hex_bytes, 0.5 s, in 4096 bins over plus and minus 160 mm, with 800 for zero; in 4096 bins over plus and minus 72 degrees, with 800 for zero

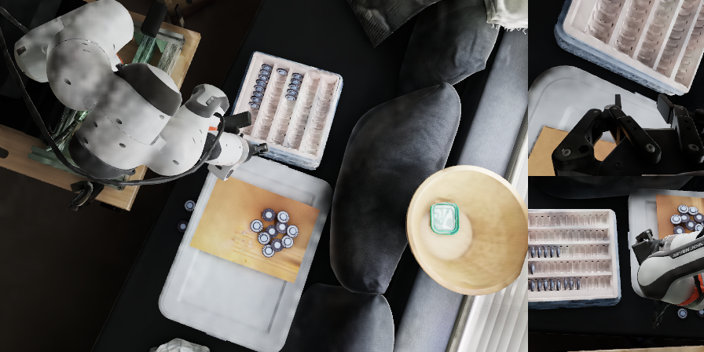R -27 1314 366, 33 92 21, 93 -36 9, 53. Camera 1200, 0 98 22, 100 0 0

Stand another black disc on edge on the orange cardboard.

39B8DE5F271E907B73632
